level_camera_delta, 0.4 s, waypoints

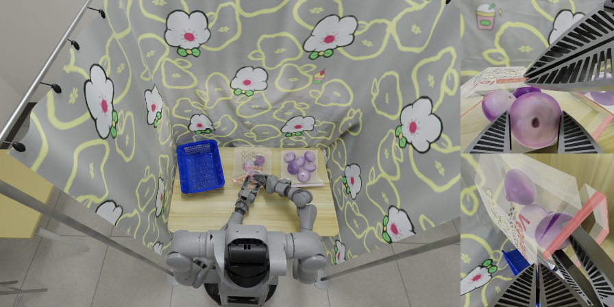R 128 1311 658, -65 46 60, -6 77 -64, 1. L 131 1376 673, 40 12 91, 91 -1 -40, 70. Camera 1428, -1 85 53, 100 2 0

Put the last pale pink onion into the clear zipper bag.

R500500500500500500499 L517503568500490491487
